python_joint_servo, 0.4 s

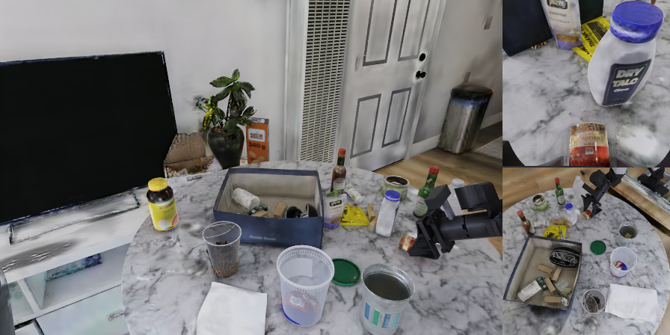R joints -23 117 43 35 -20 -15, 405 -126 24, 80 2 -60, 2 -100 0, 58. Camera 254 615 588, 66 -60 -45, -68 -73 -3
arm.servo_j([-0.410, 2.042, 0.747, 0.610, -0.341, -0.266])
arm.gripper.move(0.058)

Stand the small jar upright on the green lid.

arm.servo_j([-0.400, 2.051, 0.763, 0.614, -0.321, -0.253])
